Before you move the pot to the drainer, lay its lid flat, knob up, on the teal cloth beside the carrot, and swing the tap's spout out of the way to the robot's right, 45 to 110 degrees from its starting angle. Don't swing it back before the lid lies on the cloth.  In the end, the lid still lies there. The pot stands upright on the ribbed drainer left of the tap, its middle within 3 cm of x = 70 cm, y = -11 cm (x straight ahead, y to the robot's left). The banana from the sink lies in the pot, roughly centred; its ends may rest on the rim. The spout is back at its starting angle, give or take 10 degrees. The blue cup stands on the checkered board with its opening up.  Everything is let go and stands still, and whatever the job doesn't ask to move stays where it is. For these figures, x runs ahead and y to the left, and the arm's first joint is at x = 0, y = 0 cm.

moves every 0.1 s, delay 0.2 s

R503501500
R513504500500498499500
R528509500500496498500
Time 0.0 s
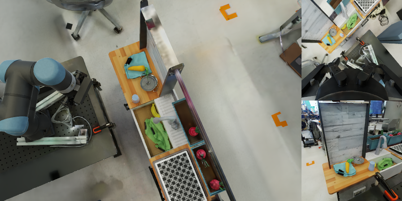C580 R428745297504600499463500407085

R543515500501494497500
R555522500501493496500
R564529500501491495500
R571537500500490494500
R576544500500488494500
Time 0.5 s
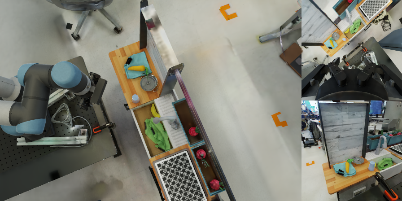C580 R445751297509600500470502405085

R578552501500488494500
R577558502500487493500
R573565503500487493500
R567569503499486492500
R561573504499487493500
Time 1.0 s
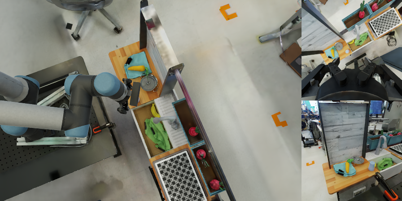C580 R479772297519598502488505401085

R553574505499487493500
R545574506499488494500
R535570505499488494500
R527564505498490494500
R520557505499491495500
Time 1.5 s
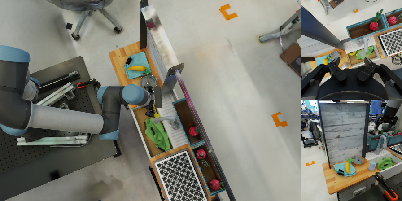C580 R505804299530595506508503400085

R514548505499493496500
R509536504499495497500
R504523502499497498500
R501511501
R499505501
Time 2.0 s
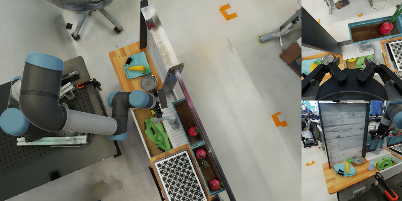C580 R513825301537593508520500402085

R498503500
R498503500
R499502500
hold
hold
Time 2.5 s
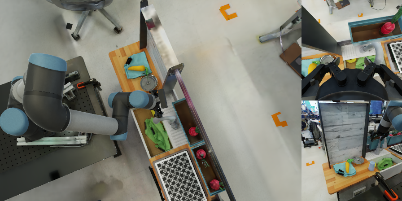C580 R514827301537593508521500402085

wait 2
R499500494
R499500489
R498500484500495501500
R497499485500490500500
R496498484500487500500
R496497484500487499500
R498496484500487500500
R498496484500486499500
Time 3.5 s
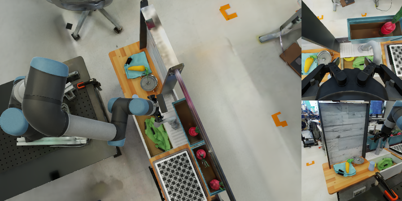C580 R512828294535593513534500406085

R500496484500486499500
R501496483500486499500
R502496483500487500500
R504496483500486499500
R506495484500486499500
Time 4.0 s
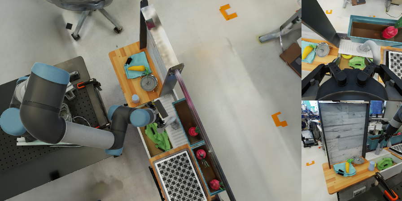C580 R511828288531593520552501415085

R507495485500486499500
R505496489500491500500
R505497490500492499500
R505498490500492499500
R505498491499492499500
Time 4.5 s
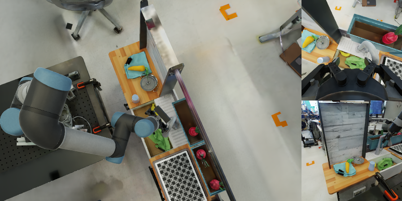C580 R513828282527593526568501426085

R499495497499496500493
R494491502500499500493
R491487505500500500471
R492485506500500500477
R495489504500501500479
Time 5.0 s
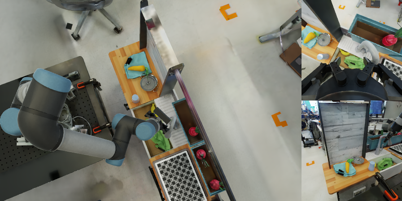C580 R512826281525593528573501432077

R495489505500501499470
R494488506500500499477
R495489505500500499478
R498493502500500500493
R500497500
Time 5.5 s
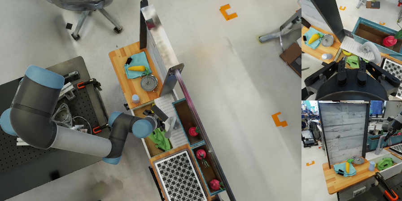C580 R509822283525593528573501431036

R501497500
R501496500
R501496500
R501497500
hold
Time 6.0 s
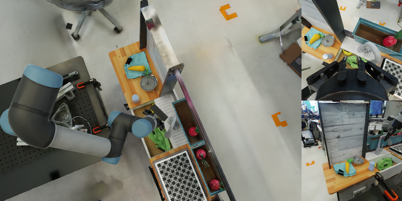C580 R509821283525593528573501431032

hold
R500506513498496500500
R497524545496487500500
R490547587492475500500
R479565617490467500500
R467570625488464500500
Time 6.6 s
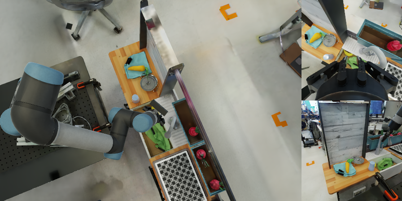C580 R508825293523594527579498439032

R462564609490468500500
R468545574493477500500
R484523534497489500500
R495507508499497500500
R500503500
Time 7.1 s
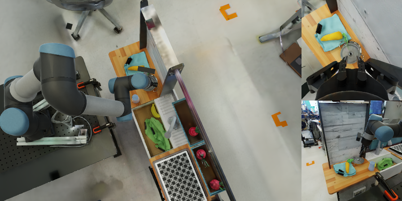C580 R495850338512597521598492481032

R500503499
R500503499
R500502499
R500502500
hold
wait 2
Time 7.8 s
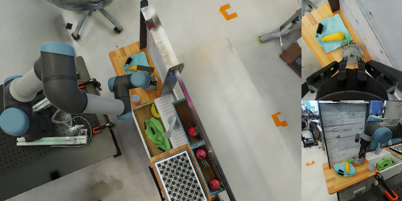C580 R494851339512597521598492482032

hold
R500505501
R501511502
R502515503
R502515503
R501509503
R500509503
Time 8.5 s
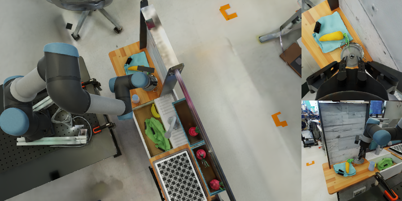C580 R495856339512597521598492482032

R501509503
R500508503
R501505502
R500504502
R500504502
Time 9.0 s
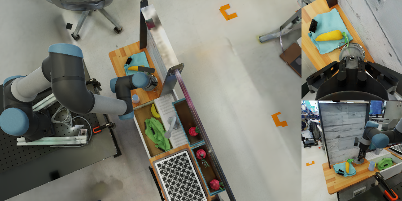C580 R495859340512597521598492482032

R499502501
R500500501500500500468
R500500501500500500468
R500500501500500500469
R499501500500500500484
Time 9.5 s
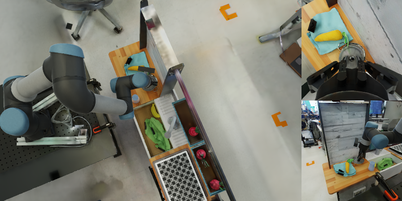C580 R496860340512597521598492482024

R499501500500500500484
R499501500500500500484
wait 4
R499495500
R498489500
R499484500
R500482500
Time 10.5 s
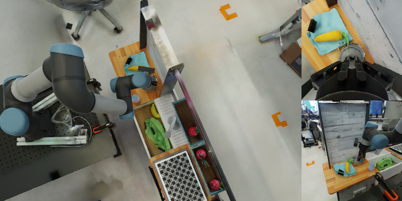C580 R495859340512597521598492482017

R501481500
R501480500
R502485500
R503491500
R503495500
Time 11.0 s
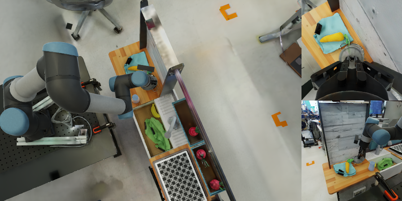C580 R494853340511597521598492482017

R502495500
R502495500
R503495500
R503496501
R502497500
R501498500
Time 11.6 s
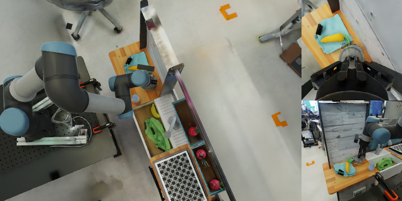C580 R495852340512597521598492482017

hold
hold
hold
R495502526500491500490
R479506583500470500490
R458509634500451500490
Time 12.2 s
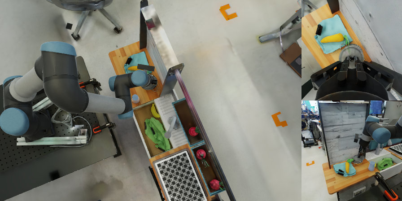C580 R495852341512597521598492483017

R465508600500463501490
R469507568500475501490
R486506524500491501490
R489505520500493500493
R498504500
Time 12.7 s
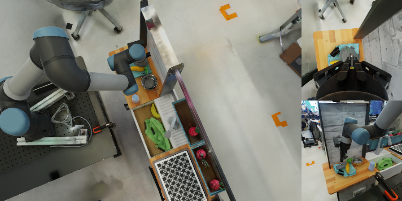C580 R483853379501597524595492530004

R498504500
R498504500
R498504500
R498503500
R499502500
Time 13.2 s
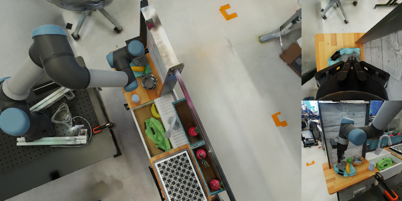C580 R481854381500597524594491533001

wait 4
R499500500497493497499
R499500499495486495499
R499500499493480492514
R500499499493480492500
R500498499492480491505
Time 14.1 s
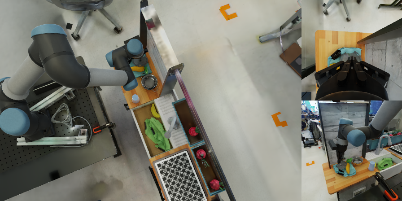C580 R480855381501598520590490543001

R500498499492481492493
R500498499492481492494
R500498499492481492500
R501498499492480492500
R501498499492480492500
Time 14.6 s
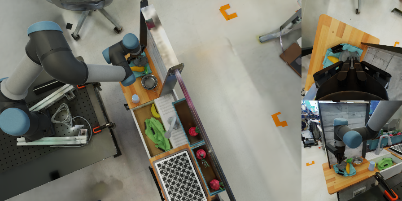C580 R480855381509599510570487570007

R500499499493480492505
R499499499493481492505
R499500499492481492506
R500500499492481492500
R500501499490481494505
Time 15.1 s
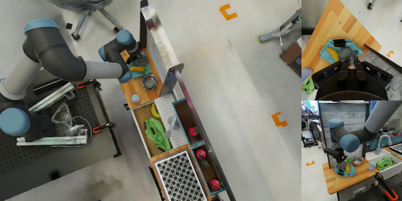C580 R480854381521598503541489590013

R499501499489481497500
R499501499486483500507
R500500499485484502500
R501500500484485503507
R501500500484484504500
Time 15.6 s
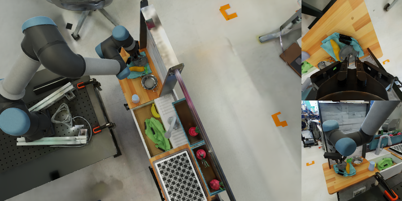C580 R480855380526596493516502599020

R502500501485484503506
R502499501485484503500
R502499501485485503506
R502499501485486503500
R502500501489490502500
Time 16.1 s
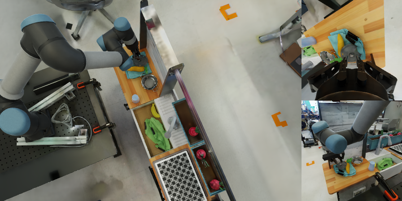C580 R480855381525594477491526596028

R502500501495495501500
hold
hold
hold
hold
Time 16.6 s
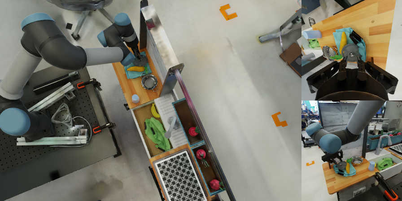C580 R481855381526591469480537591031

R502504498
R503509496
R504512495
R504512496
R503508497
R503507497
R503507497
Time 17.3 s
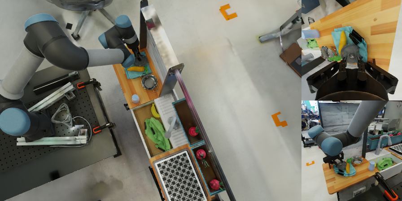C580 R482859380526591469480537591031

R503507497
R503505498
R503504498
R502503498
R501502498
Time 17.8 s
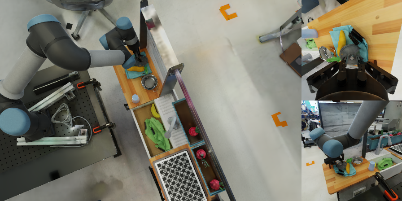C580 R483862379526591469480537591031

R501500499501500500469
R501500499501500500469
R500500499501500500470
R500500498500500500484
R500499499500500500484
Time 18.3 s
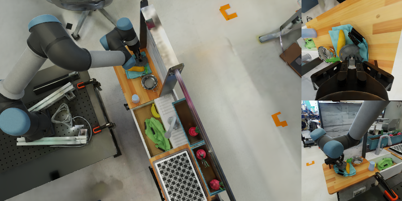C580 R483862379526592469479536591017

R501499499500500500484
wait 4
R499495502
R499490503501500500490
R498488503508500500490
R498490504515500500490
R499492504520500501490
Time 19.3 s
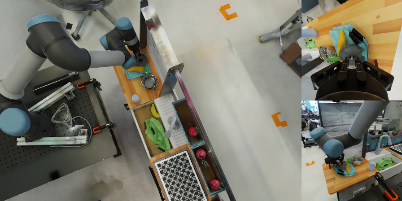C580 R483860379526592470480535591017

R499492504519500501490
R499492503519500501490
R499491504519500501490
R500494503513500501490
R500496502505500500490
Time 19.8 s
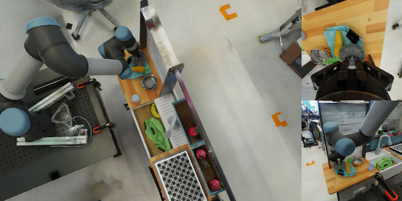C580 R482857380524597497479508598017

hold
hold
hold
hold
R500504501
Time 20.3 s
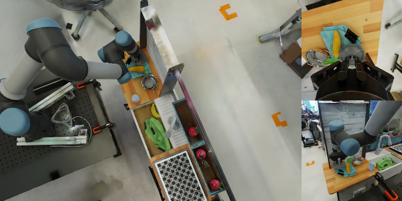C580 R482856381523597505479500598017

R500510501
R500514501
R500516500
R500515500
R500516500
R500513501
R500511500
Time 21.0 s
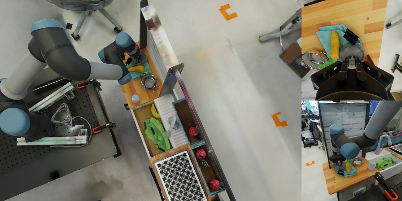C580 R482861381524597505479500598017

R499507500
R499505500
R499504500500500500514
R499504500500500500514
R499504500500500501514
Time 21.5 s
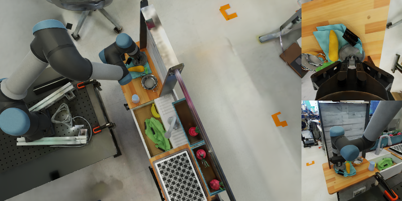C580 R482863381524597505479500598017

R499504499500500501506
R498497499
R498490498
R498485496500505506500
R498483495501510511500
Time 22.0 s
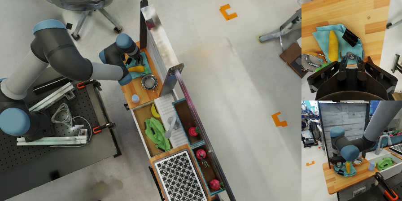C580 R481863381524597505479500598030

R499482493501514515500
R499481493502514515500
R501486496501509509500
R502491499501504503500
R503496501
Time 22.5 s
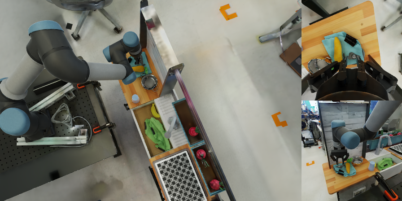C580 R480857378504600504497497600030

R503496500
R502497500
R502497500
R501497501
R501498500
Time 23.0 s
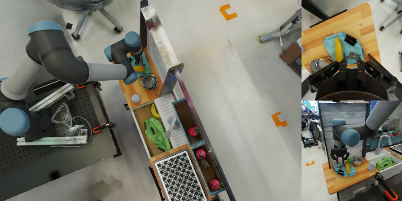C580 R480856378505600504497497600030

hold
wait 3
R507501487500501501500
R523503452500502502500
R539506409500503503500
R543508381501504504500
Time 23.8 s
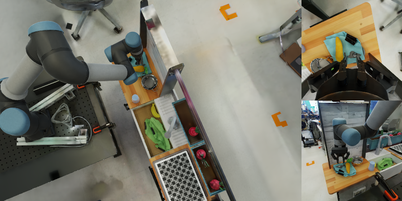C580 R482856375505600504498496600030

R534508384502504504500
R520505416502503503500
R507503459
R501501489
hold
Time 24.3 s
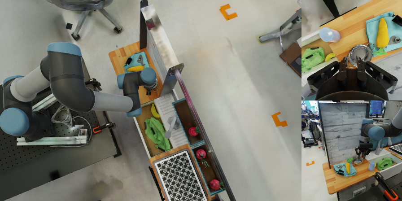C580 R497858332500600505503495600030

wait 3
R499505500
R499510500
R499514499
R499515499
R499515499
R500514500
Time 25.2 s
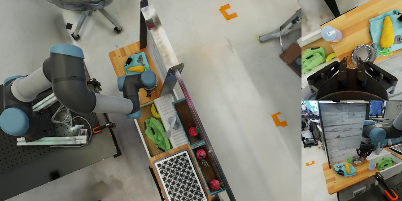C580 R497861331500600506503494600030

R500512500
R500510500
R499507500
R499505500
R499504500500500500470
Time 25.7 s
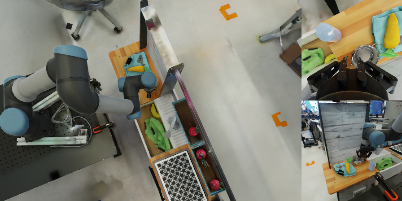C580 R497865331500600506503494600030

R499504500500500500470
R499503500500500500472
R499502500500500500487
R500501500500500500495
R499501500500500500495
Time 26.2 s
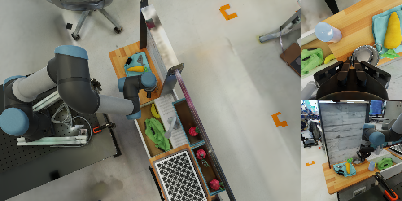C580 R497866331500600506503494600005

R499501500499500501495
hold
hold
hold
hold
R497497496
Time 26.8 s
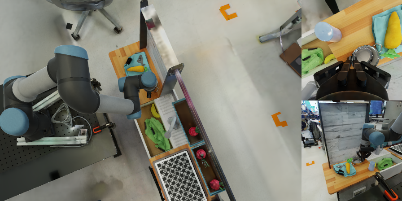C580 R497866331500600505503495600005

R496494492
R494490490
R494488492
R493485493
R494485493
R495484493
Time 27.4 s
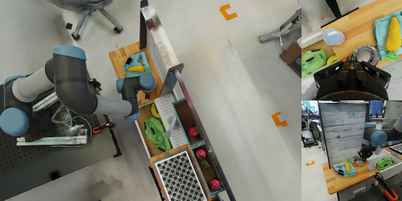C580 R494864328499600505503495600005

R495484494
R495483494
R495483494
R498488495
R501492497
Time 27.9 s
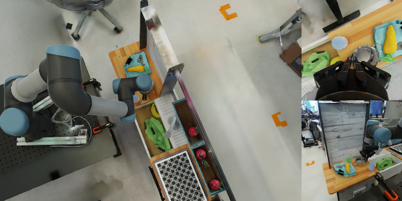C580 R490859325499600505503495600005

R503495499
R503495499
R503495499
R502496499
R501498500
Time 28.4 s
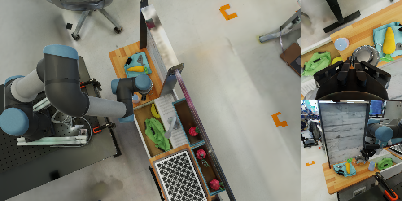C580 R490857325499600505503495600005

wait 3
R501500497500502500495
R503501490500508500495
R506503480500518500495
R508506470500527500495
R508509463500533500495
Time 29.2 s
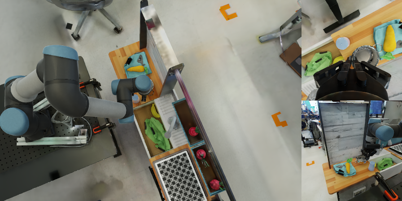C580 R491857323500600505509495599005

R507511458500537500495
R505512456500539500495
R504512455500539500495
R502511458500537501495
R501510463500532501495
